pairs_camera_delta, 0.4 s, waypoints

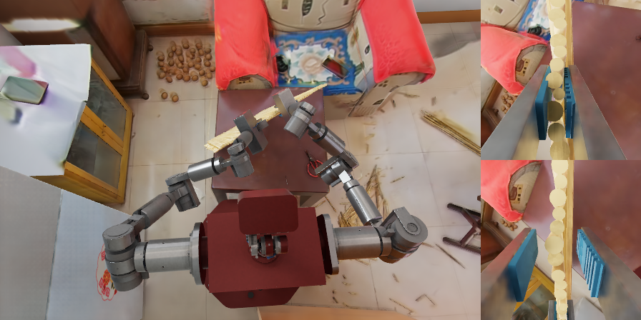R 156 -196 1133, -14 -15 98, 50 84 20, 33. L 78 -148 1138, 31 -38 87, 49 85 19, 9. Camera 1416, -1 -33 -95

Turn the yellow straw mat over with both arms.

R: position x=-1 y=-2 z=+11 rotation rx=-0.4 ry=+0.0 rz=+0.9 grip=-1 | L: position x=+0 y=+0 z=+0 rotation rx=-0.1 ry=+0.0 rz=-0.4 grip=-9
